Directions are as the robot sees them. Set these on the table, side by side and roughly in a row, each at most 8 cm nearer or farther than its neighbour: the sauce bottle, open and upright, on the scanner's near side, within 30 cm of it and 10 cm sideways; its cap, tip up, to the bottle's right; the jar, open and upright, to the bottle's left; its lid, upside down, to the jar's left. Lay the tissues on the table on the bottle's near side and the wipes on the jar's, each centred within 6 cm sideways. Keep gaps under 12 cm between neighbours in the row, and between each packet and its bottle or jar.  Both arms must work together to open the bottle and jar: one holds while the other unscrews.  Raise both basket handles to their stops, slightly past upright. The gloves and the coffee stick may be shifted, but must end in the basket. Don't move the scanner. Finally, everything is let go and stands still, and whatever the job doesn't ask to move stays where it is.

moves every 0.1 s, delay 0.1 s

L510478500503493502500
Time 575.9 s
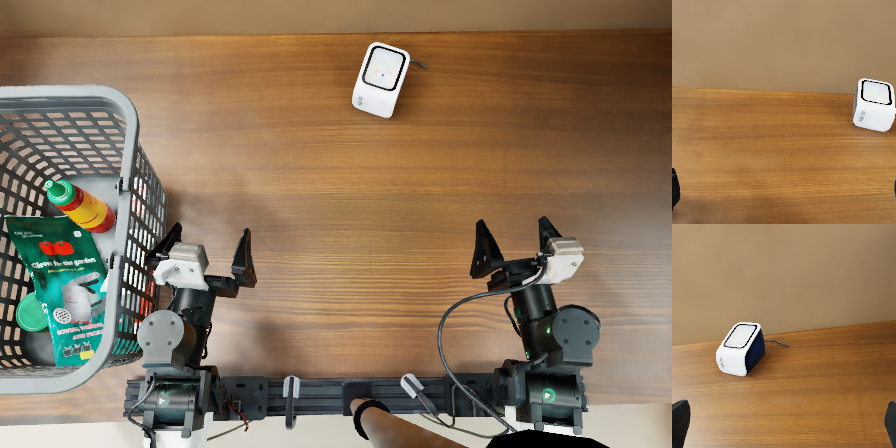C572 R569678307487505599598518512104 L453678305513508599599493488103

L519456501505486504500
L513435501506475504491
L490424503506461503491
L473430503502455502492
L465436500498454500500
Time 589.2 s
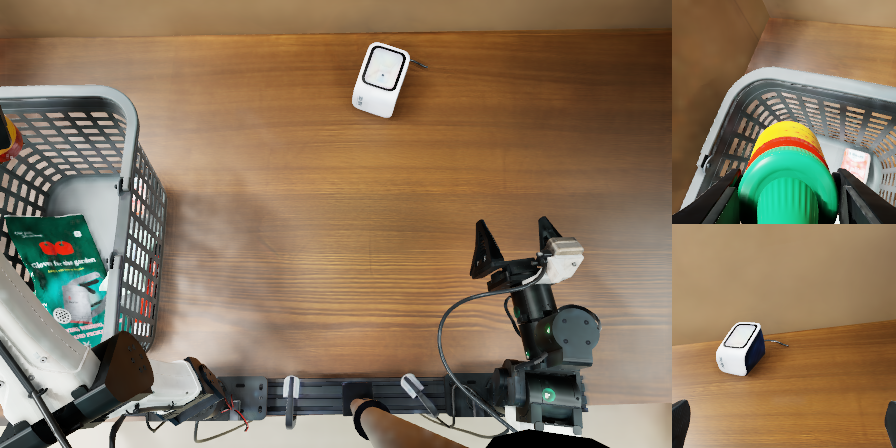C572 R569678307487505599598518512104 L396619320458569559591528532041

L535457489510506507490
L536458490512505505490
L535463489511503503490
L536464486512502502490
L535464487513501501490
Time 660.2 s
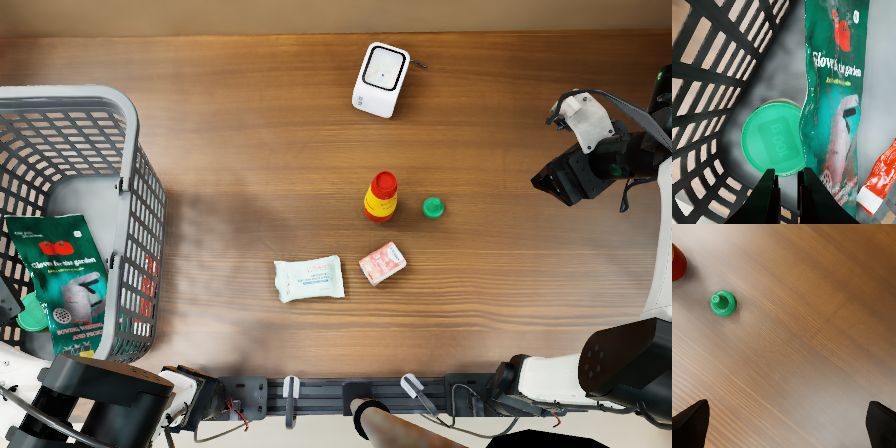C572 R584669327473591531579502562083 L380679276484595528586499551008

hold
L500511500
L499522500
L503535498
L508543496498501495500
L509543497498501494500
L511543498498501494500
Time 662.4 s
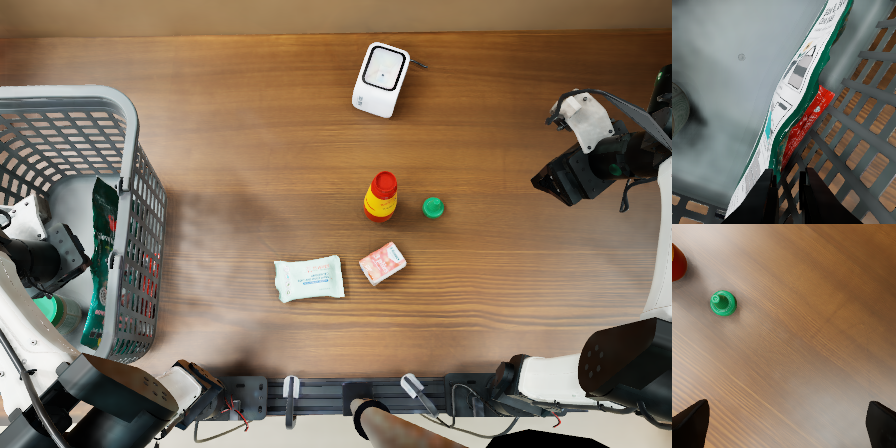C572 R584669327473591531579502562083 L404680291506597523584483552011

L489499486501479507509
L489506480499478506514
L488511478498477505511
L487515478498477505516
L488516478498477506512
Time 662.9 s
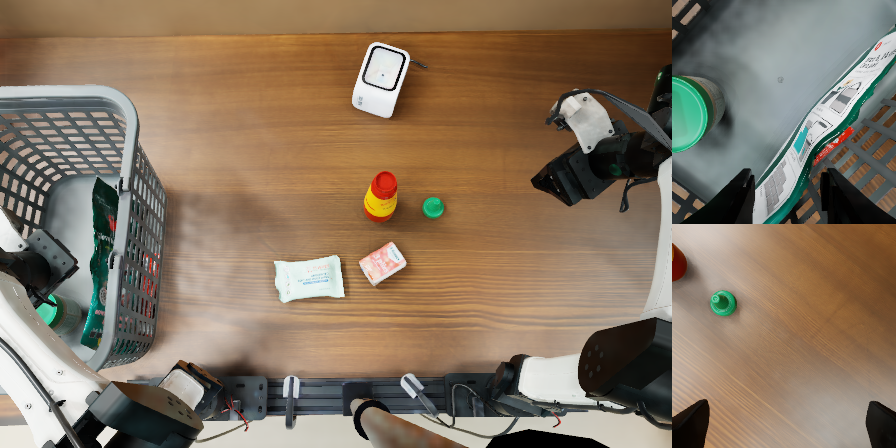C572 R584669327473591531579502562083 L398677288488595528572489569031

L488519477497476506518
L488520477497476506513
L488523477497476506519
L489524477497476505513
L494520480496482503506
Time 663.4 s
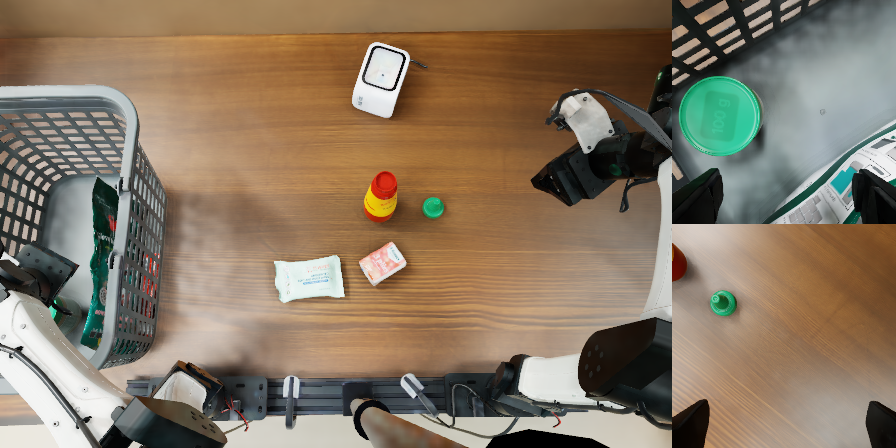C572 R584669327473591531579502562083 L390681282466591524548495587064

L495519481496483502512
L495518483497485503512
L496518484497485503506
L498517485497488502500
L500516487497489502507
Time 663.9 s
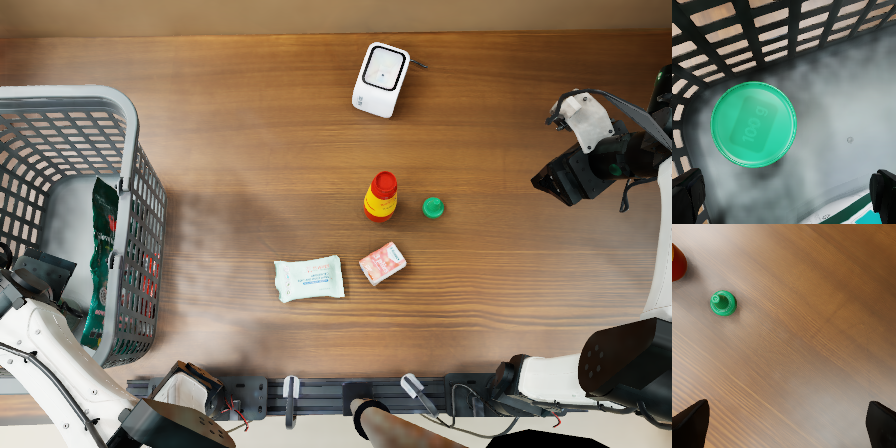C572 R584669327473591531579502562083 L386684278456588517531497595079

L501517488497489502507
L501518488497489502500
L501518488496489502500
L503517490496491501500
L504514492496494500500
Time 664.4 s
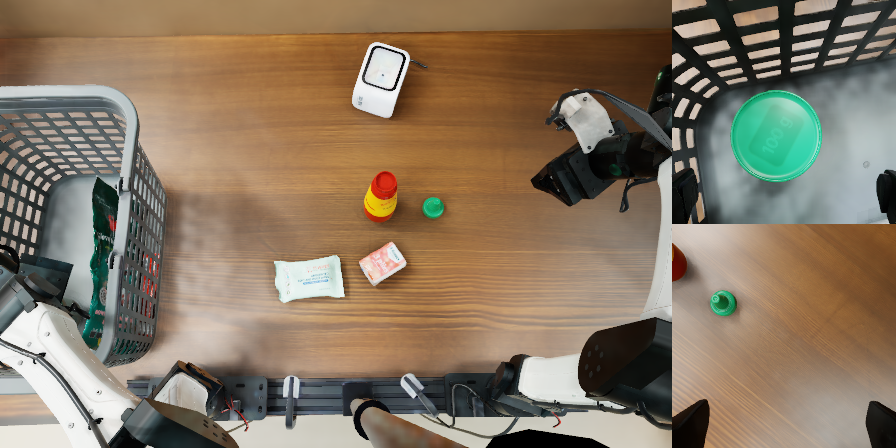C572 R584669327473591531579502562083 L384687275449585511518498598085

L505512493497496499500
L506512494497498499500
L506512495497499499500
L506511495496500498500
L504508497497500498500
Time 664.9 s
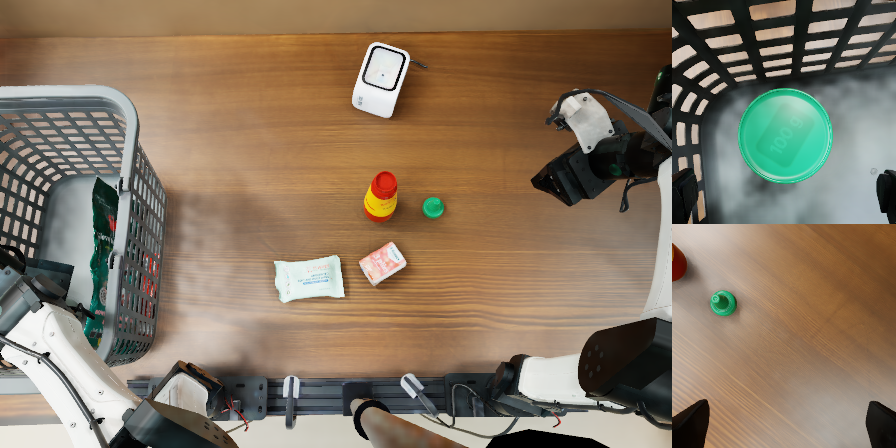C572 R584669327473591531579502562083 L384689274448585508514499599085

L503505498
L503505498
L502504499
L501503499
L501502500
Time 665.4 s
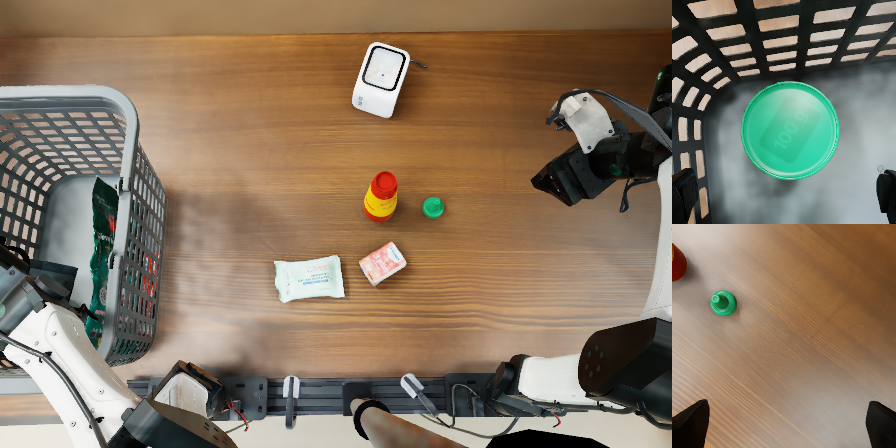C572 R584669327473591531579502562083 L385690273448585507514500599085

L501502500
hold
hold
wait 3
L495508502
L490517503
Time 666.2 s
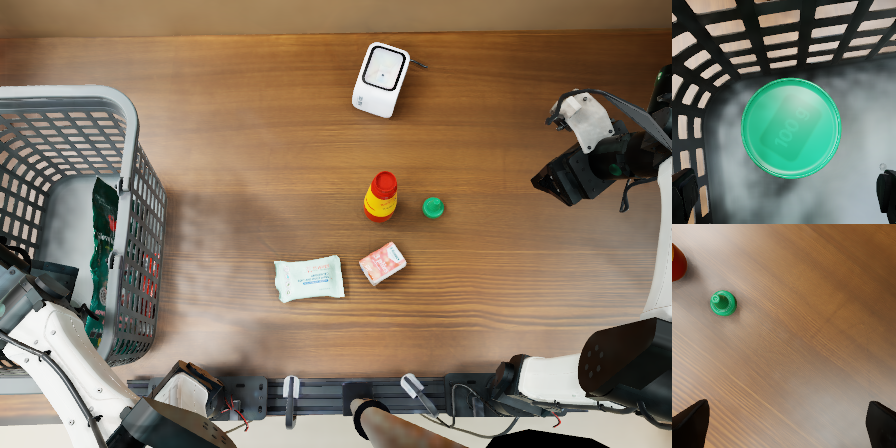C572 R584669327473591531579502562083 L385690273449586506514501599085

L492515502
L493516501
L490513501
L490514501
L494511499
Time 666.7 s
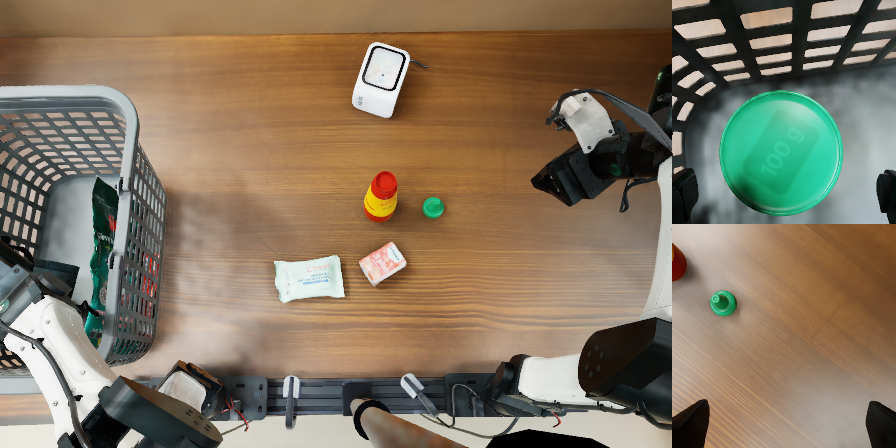C572 R584669327473591531579502562083 L381697275448585506513501599085

L494508500
L494507501
L494508501
L495508500
L494508500
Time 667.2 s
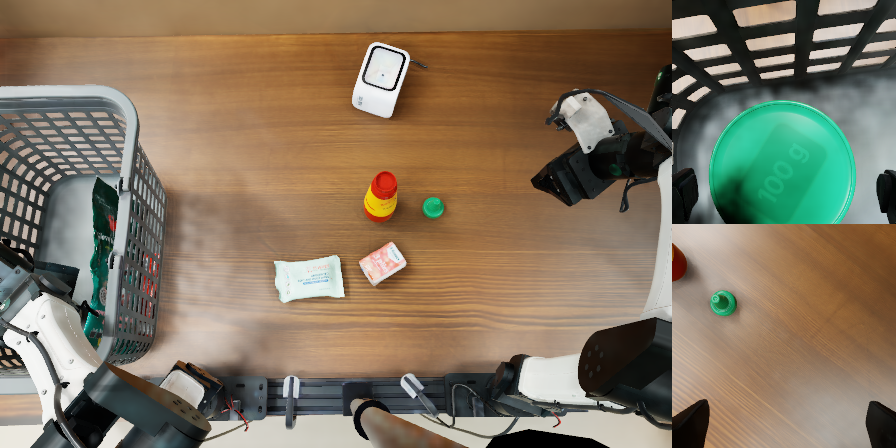C572 R584669327473591531579502562083 L379701275448586505513502599085

L494508501
L496507501
L498504501
L498502501
L498500501
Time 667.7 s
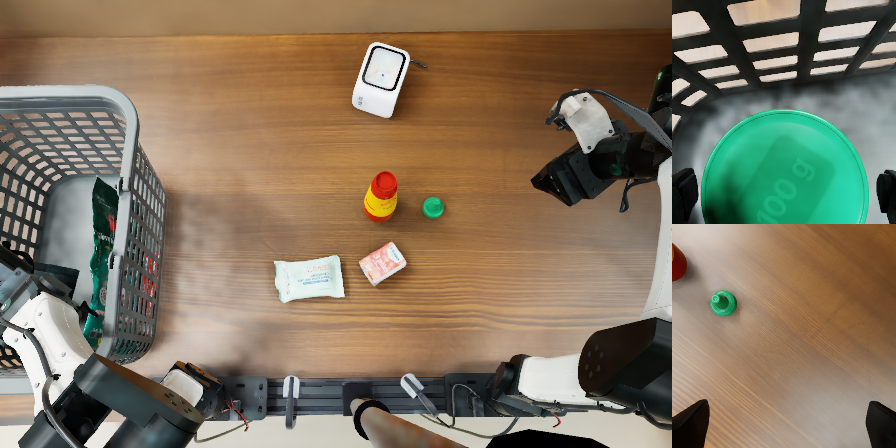C572 R584669327473591531579502562083 L378703275449586505513502599085

L498501501
L498500501
hold
hold
hold
hold
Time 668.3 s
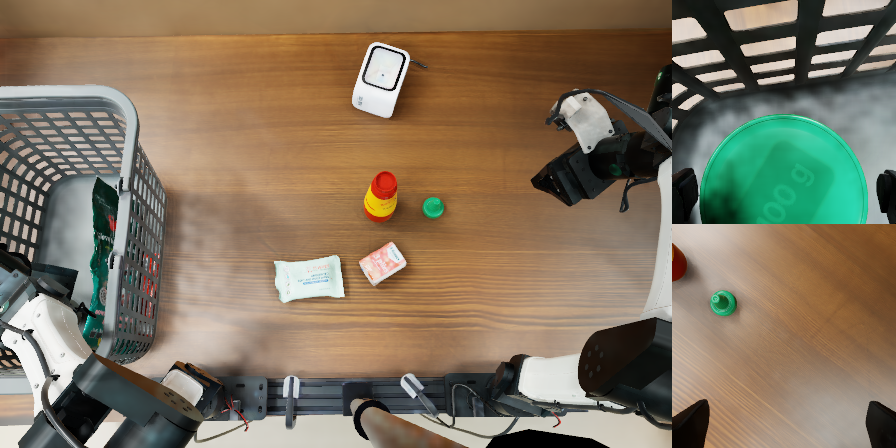C572 R584669327473591531579502562083 L378703275449586507514501599085

hold
hold
L500500500500500501472
L500500500500500501472
L500500500500500500486
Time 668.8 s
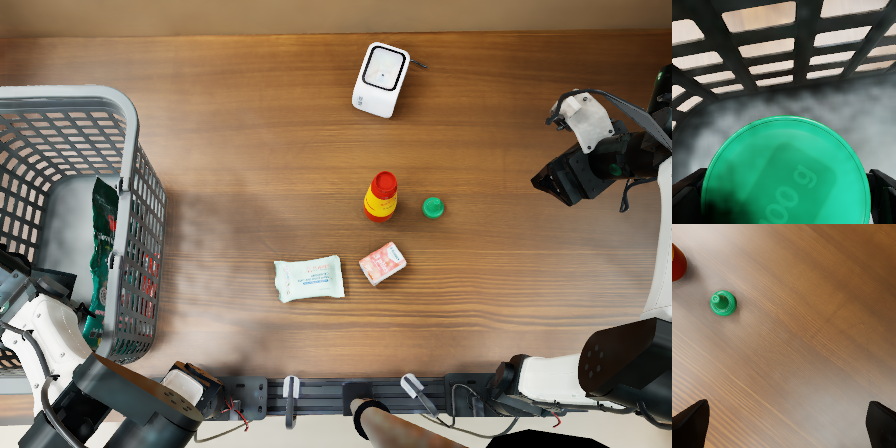C572 R584669327473591531579502562083 L378703275449586507515501599070

L501500500500500500490
L500500500500500500490
L500500500500500500490
L502485501
L503470501500501500490
L502455503501502502490
L494455508504502506490
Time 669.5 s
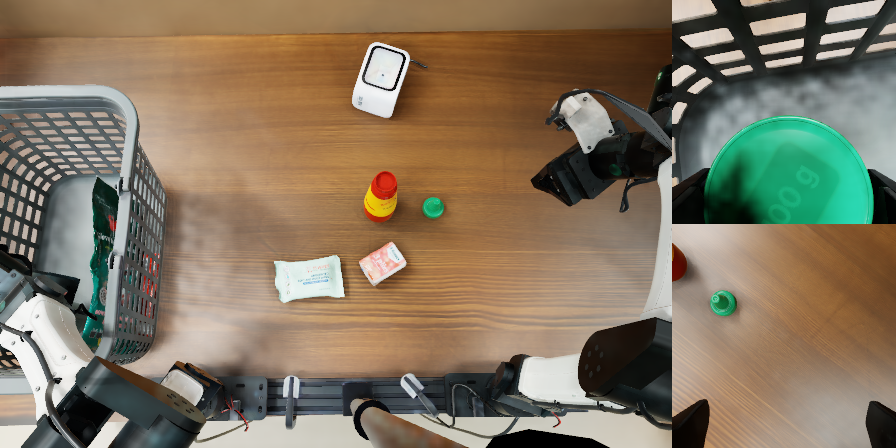C572 R584669327473591531579502562083 L381702273454589504515504599068

L491446514506504509490
L497444514505505507490
L500440515506507507490
L496448515507506508490
L499448514507507508490
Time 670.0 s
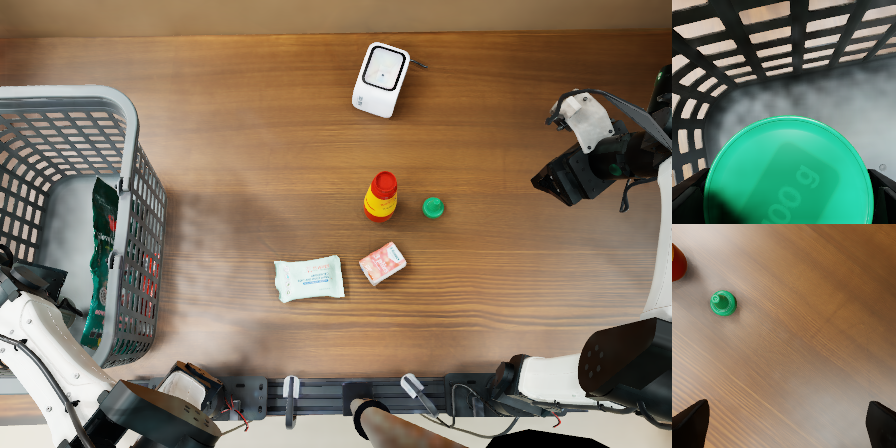C572 R584669327473591531579502562083 L382688274453588507519502598068

L505448514505508507490
L507441516506510507490
L503448515507508508490
L505448514507508508490
L510449514506510507490
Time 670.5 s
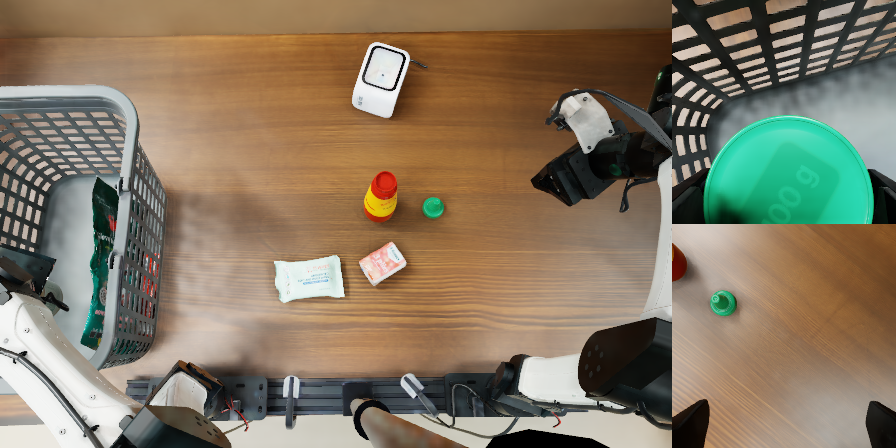C572 R584669327473591531579502562083 L384674278451586514527500596068

L512442516507512508490
L508449514508509508490
L510450513508510507490
L514450513507511506490
L516444516507513507490
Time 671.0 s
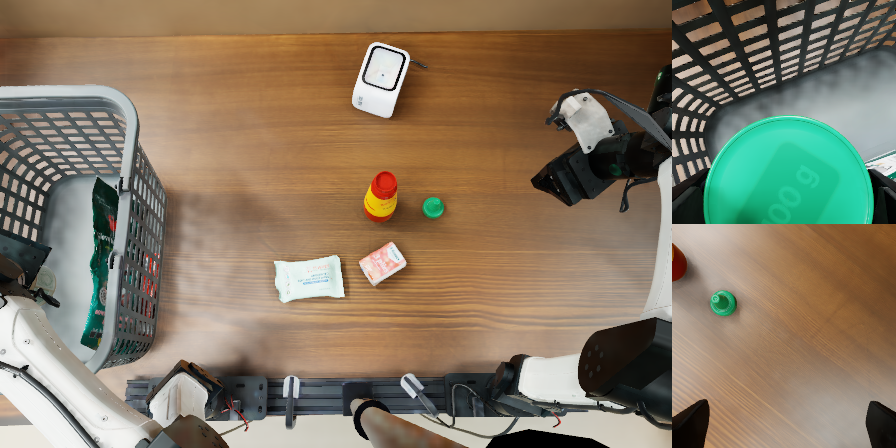C572 R584669327473591531579502562083 L389660281451584522538498593068

L511453514507511507490
L513455514507511506490
L517455514506512505490
L520448517507515506490
L514458514507511506490
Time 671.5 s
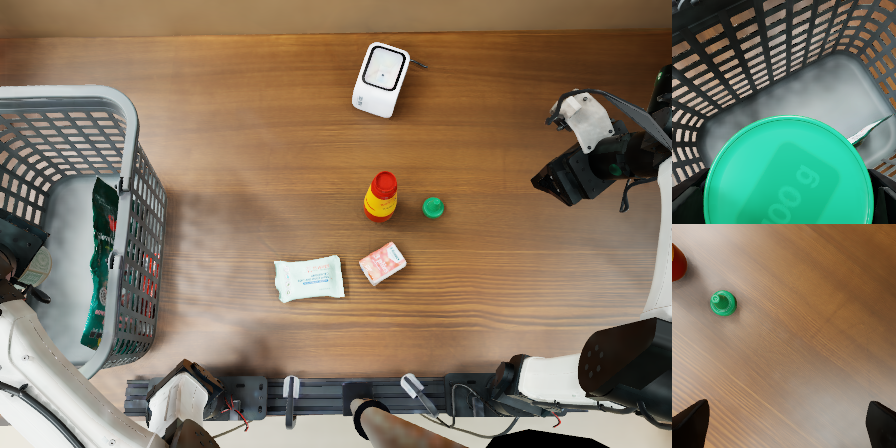C572 R584669327473591531579502562083 L395645285452581533551496586068

L516461513506512505490
L521461514506514504490
L525454517507516505490
L529454517508518506490
L532457517508518506490
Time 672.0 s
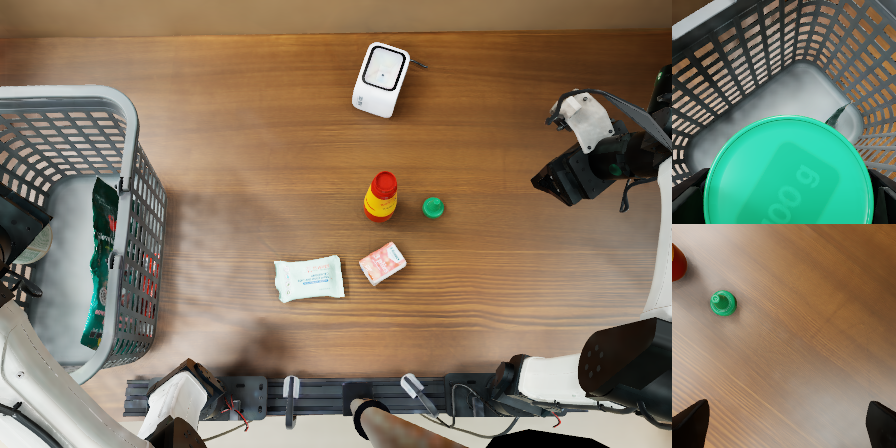C572 R584669327473591531579502562083 L401634290455578542563495577068

L524468512506514504490
L524472511506513504490
L526475511505513504490
L532476512506515504490
L533477511507515504490
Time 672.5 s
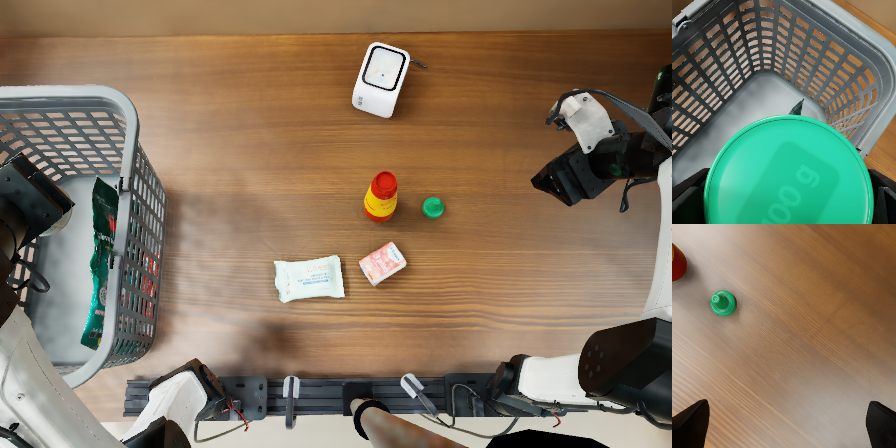C572 R584669327473591531579502562083 L413624296463574556579494561068

L534482509506515504490
L535484507506514504490
L534488504507513504490
L532491502507511503490
L530498501506509503490
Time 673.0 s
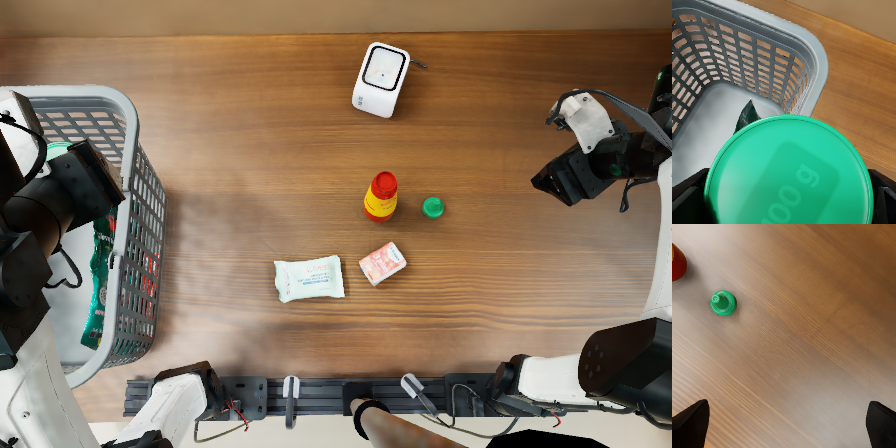C572 R584669327473591531579502562083 L429622303477572566592495538068

L528503503505509502490
L526507503504508502490
L525508503504508502490
L525509503504509502490
L523510503504509501490
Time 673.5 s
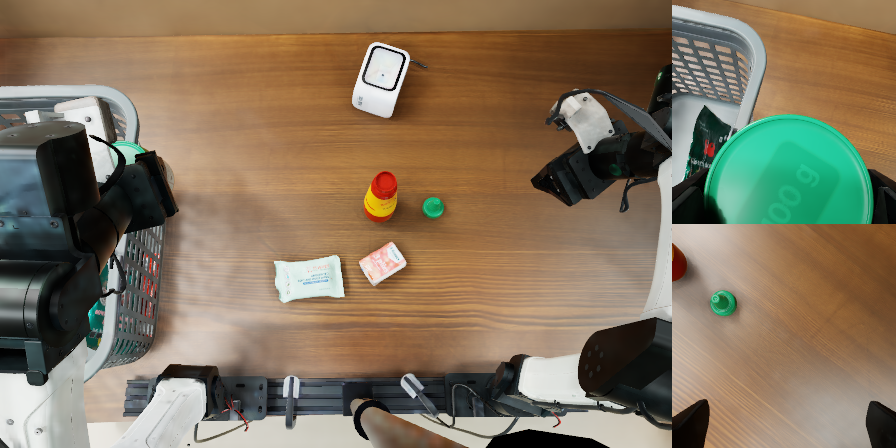C572 R584669327473591531579502562083 L443627306488570570598497520068

L522511504503510501490
L523512504503511502490
L524514505503513502490
L524515504502515502490
L523516504502516502490
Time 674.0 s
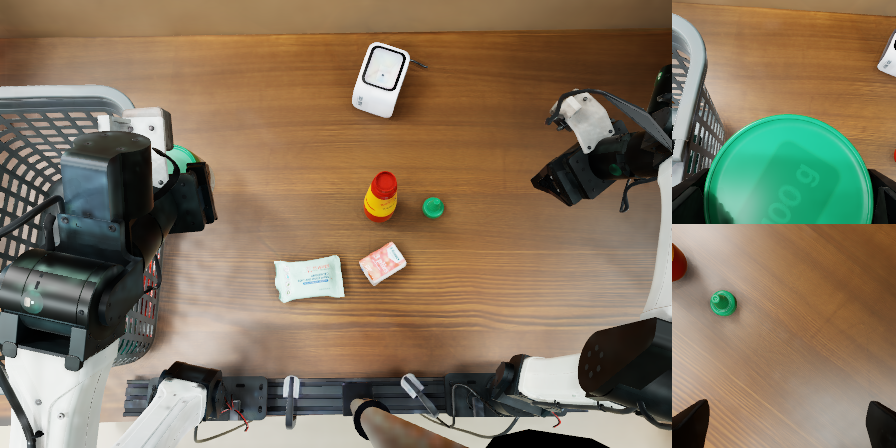C572 R584669327473591531579502562083 L453636309498570571600498504068

L524516505501518502490
L525518504501519502490
L525518504501520501490
R489500499500499500500 L525520504500521501490
R478500497501497500500 L525519504500521501490
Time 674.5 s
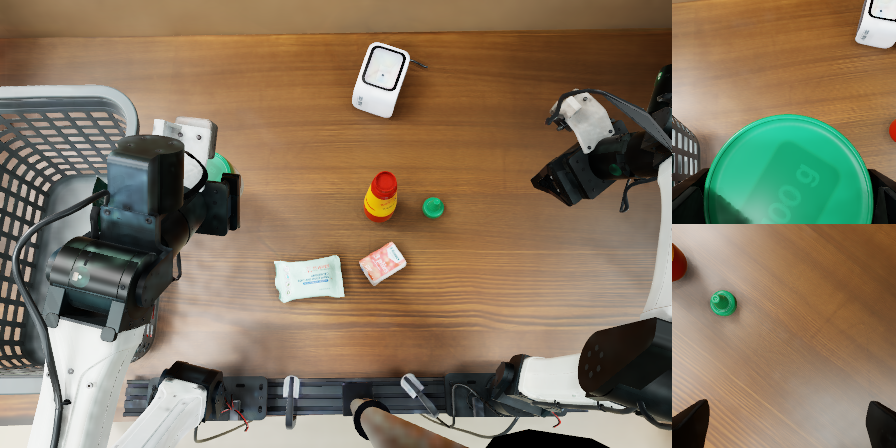C572 R584669327473591531579502562083 L460648313510573568599501484068

R470500495501496500500 L523520505500521501490
R467498493501496501500 L523522507499522501490
R468497493502497501500 L522525507498522502490
R468498493502497501500 L520525507498522501490
R467499492501497501500 L519525507498522501490
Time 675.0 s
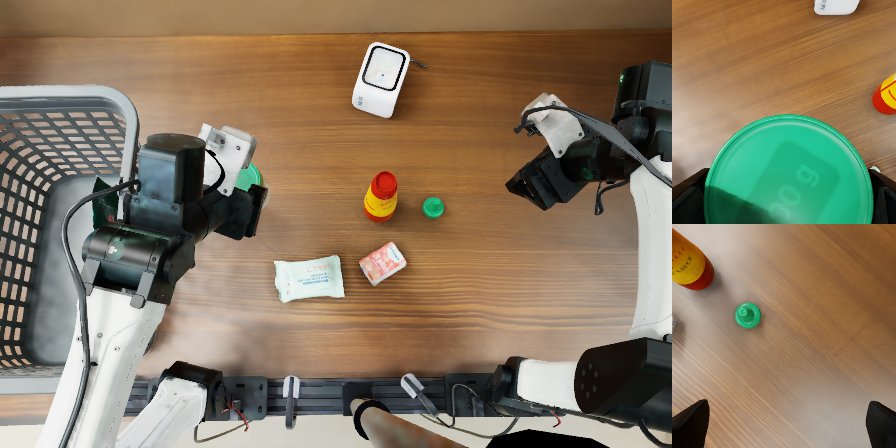C572 R573670326470590530574502567083 L468660316524576560592503460068

R468499493501497500500 L519524508499522501490
R469499493501497500500 L519524508499522501490
R469499493501498500500 L519524507499521501490
R469499493501498500500 L518524507499521500490
R470500493501498501500 L518524508499520500490
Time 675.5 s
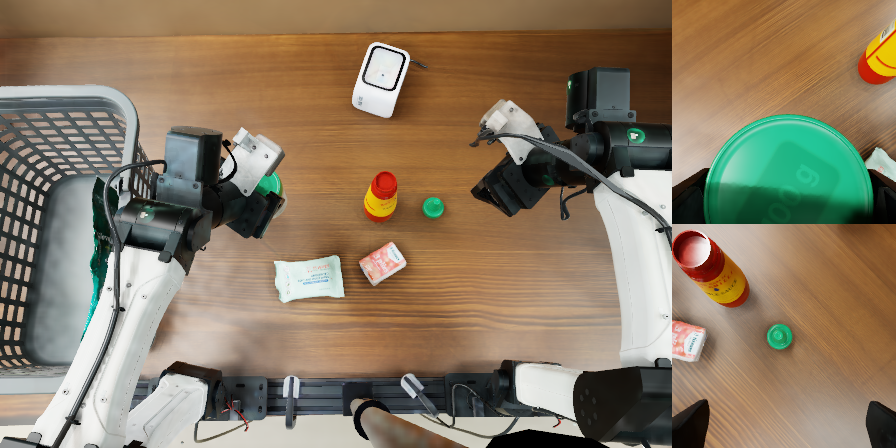C572 R559669324466589529568502573083 L473674319534581548579503439068

R481500494 L519524508499520500490
R492500496 L519524508499520500490
R498500498 L520524508499519500490
R499499498 L521524507499519500490
R499499498 L522524507499518499490
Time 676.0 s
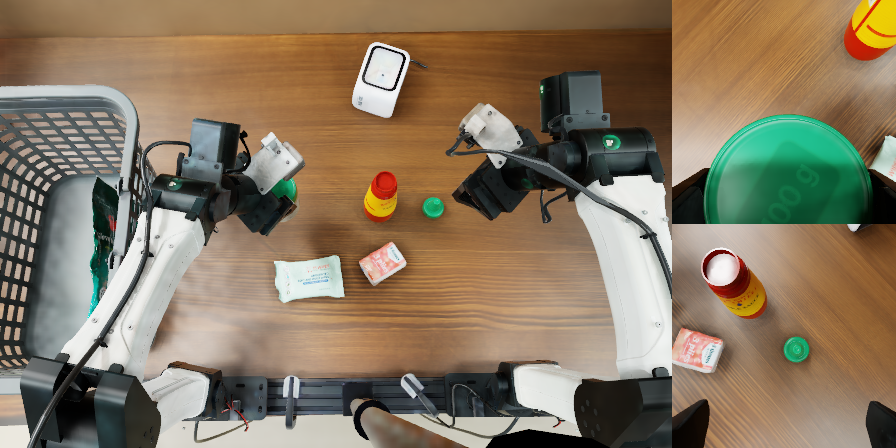C572 R553669322464589529567503574083 L478687323540584536565501424068

R499499498 L524523507499518499490
L526522508500515498490
L526519509500513498490
L521508507501509497490
L518507505501507497490
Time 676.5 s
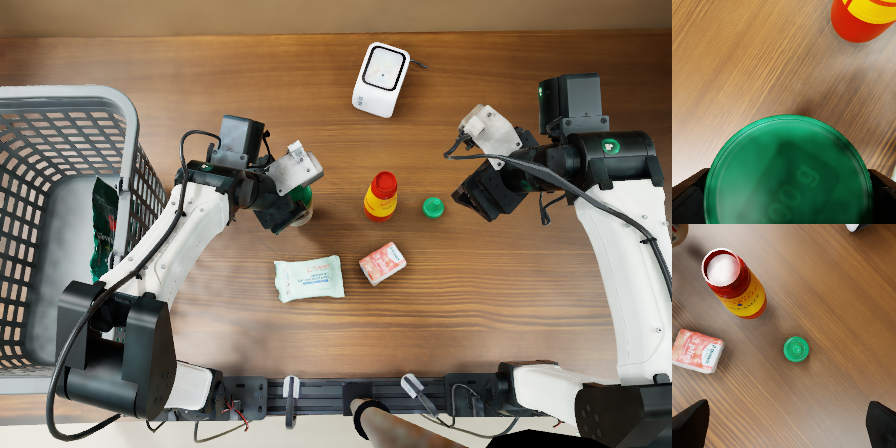C572 R553669322465589530567502574083 L483701325543587524551499414068

L516504508503505497490
L515507506502505497490
L514508502500504497490
L511504500500504497490
L510503499500503497490
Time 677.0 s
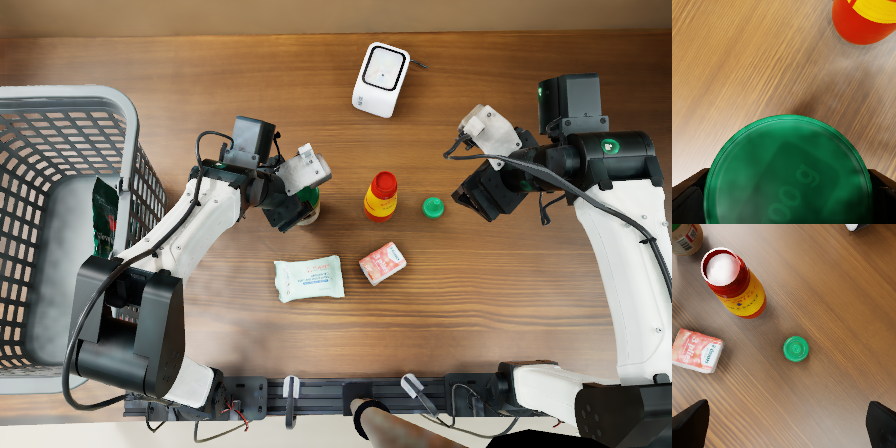C572 R553669322465589530568502574083 L486706327543587524548500412068

L510503500500503497490
L510505500500503497490
L510507499500503497490
L509506498500503497490
L509504498500503497490
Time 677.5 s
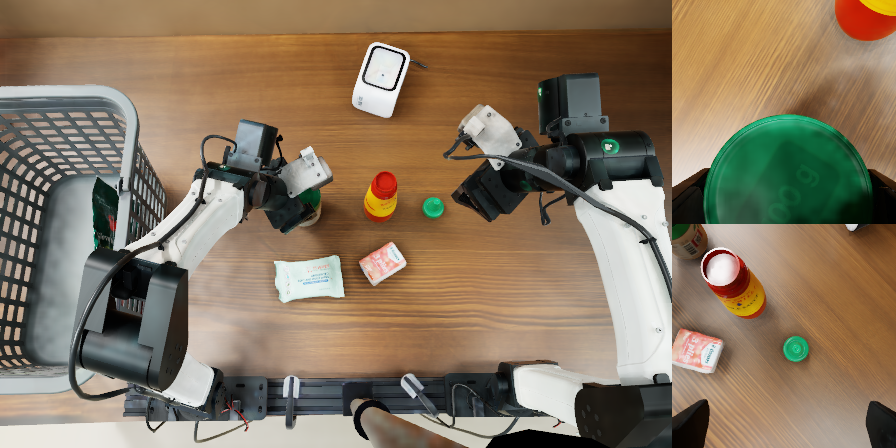C572 R553669322465589530568502574083 L486709328544587524548500412068

L509501499500503497490
L509500498499503497490
L509500498499503497490
L509500498499503497490
L509500498499503497490
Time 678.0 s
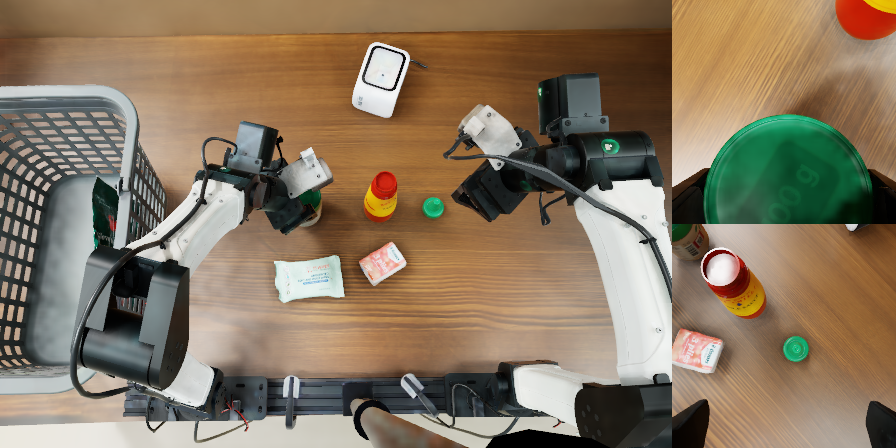C572 R553669322465589530568502574083 L487709328544586524547501412068

L508500498499502498490
L506500499
L504500499
L503500500
L503500500
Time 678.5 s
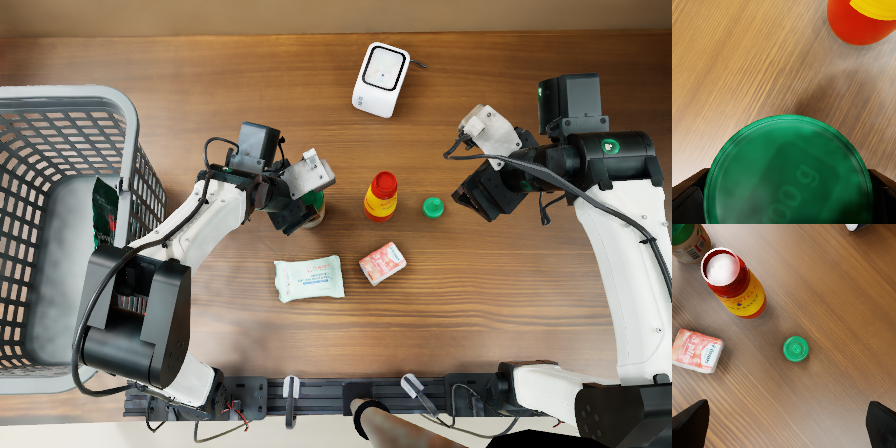C572 R553669322465589530568502574083 L488709327546586523546500411068

L502500500
hold
hold
hold
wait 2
L499500500500500500526
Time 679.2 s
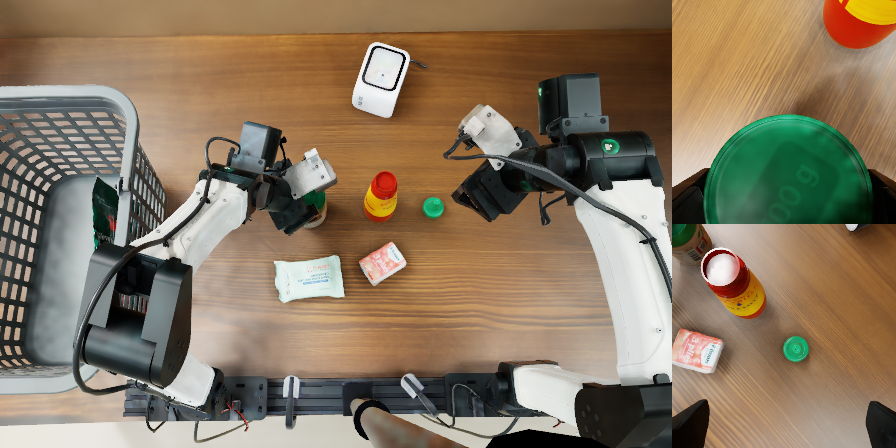C572 R553669322465589530568502574083 L489709327546586523545499411068

L499500500500500500526
L499499501500499500516
L498495502
L498495502
L498495502
R489503501 L499498503504503493500
R478505502500499500500 L499501502505506486500
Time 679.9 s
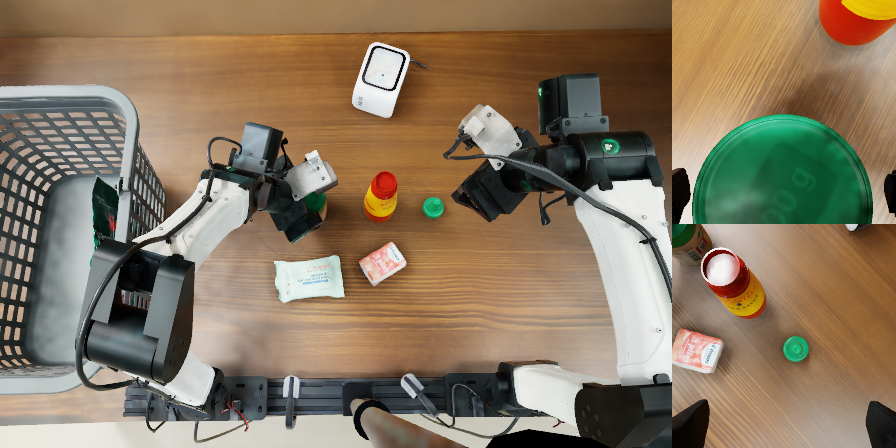C572 R552669322465589530567501574083 L489710327547585522545498411093

R472508501 L499505498506510480500
R473510502499502499500 L498511491504512478500
R474512503498503499500 L501513489503515477500
R474513503497503498500 L503513487503516476500
R474515504496503498500 L503511488504516475500
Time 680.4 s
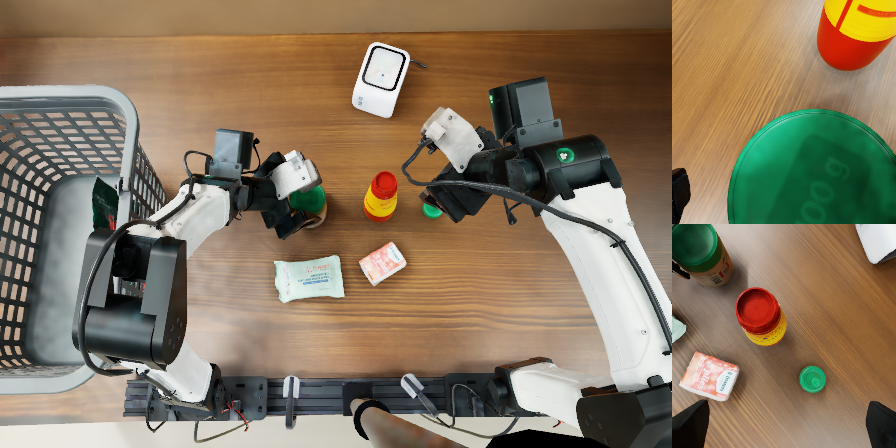C572 R539670322463587531563499578083 L488711330568569524536496407093

R474519505496504498500 L503509488505516475500
R474520506496504498500 L503508488506515474500
R475520505496504498500 L503505490508515474500
R475521505496504498500 L503503492508514473500
R475521505496504497500 L503500497510514473500
